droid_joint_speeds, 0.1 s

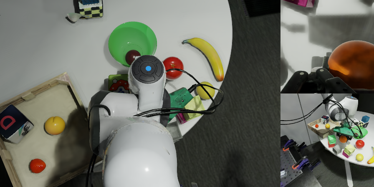R joints 2 39 -14 -117 22 155 -48, 569 -144 41, 2 -1 -100, -32 95 -1, 68. Camera 348 -27 1070, 24 -11 -96, -42 -91 0

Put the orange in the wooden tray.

[0.22, -0.43, -0.21, -0.06, -0.21, -0.37, 0.21, 0.68]
